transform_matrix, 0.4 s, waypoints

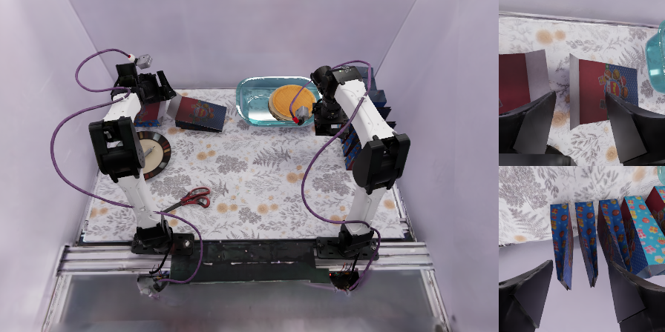R 360 -274 202, 12 -19 -97, 99 0 12, 70. L 529 349 159, 80 -28 -53, -9 -93 36, 66. Camera -220 27 942, 49 0 -87, 2 -100 1
right matrix: 0.024 0.992 0.121 0.360 0.981 0.000 -0.195 -0.274 -0.193 0.123 -0.973 0.202; gripper: 0.070
left matrix: 0.595 -0.091 0.799 0.529 0.236 -0.930 -0.282 0.349 0.768 0.356 -0.532 0.159; gripper: 0.066

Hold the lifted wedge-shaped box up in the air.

right matrix: 0.035 0.988 0.149 0.368 0.999 -0.030 -0.034 -0.264 -0.029 0.150 -0.988 0.216
left gripper: 0.065
